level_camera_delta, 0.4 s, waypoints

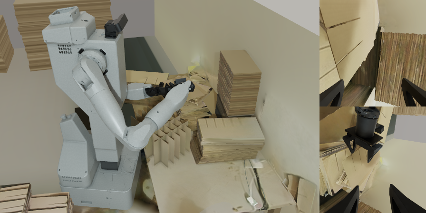R 117 971 1641, -20 49 85, -17 -87 46, 39. L 122 1126 1829, 89 28 37, 27 -96 9, 75. Camera 1420, 0 56 83, 100 0 0

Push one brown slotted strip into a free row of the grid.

R505497507495492494499 L499501493498500501499
